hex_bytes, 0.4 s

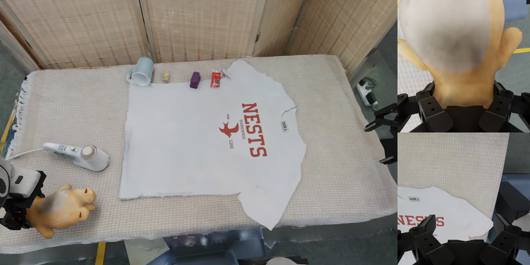R 466 589 265, -28 96 -3, 13 0 -99, 85. L -482 747 122, 0 97 -24, -5 -24 -97, 72. Camera 844, 0 89 46, 100 0 0

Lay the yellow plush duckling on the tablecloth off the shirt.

8008008008008008000017DE7D68DD7FC80C80CA10
